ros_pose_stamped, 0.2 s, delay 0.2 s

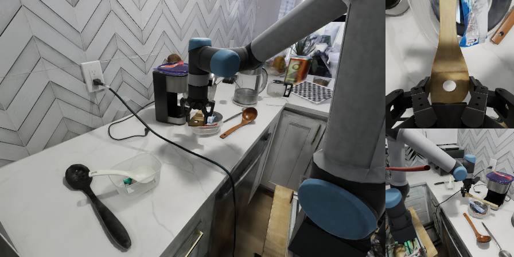R 520 -44 109, -1 0 -100, -90 -43 1, 56. Camera 143 507 472, 50 -70 -52, -80 -60 3
pose: {position: {x: 0.5196, y: -0.0440, z: 0.1094}, orientation: {x: 0.845, y: -0.535, z: -0.004, w: 0.002}}
gripper: {position: 0.0565}

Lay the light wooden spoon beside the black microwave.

pose: {position: {x: 0.5220, y: -0.0447, z: 0.1141}, orientation: {x: 0.845, y: -0.535, z: 0.001, w: 0.001}}
gripper: {position: 0.0165}
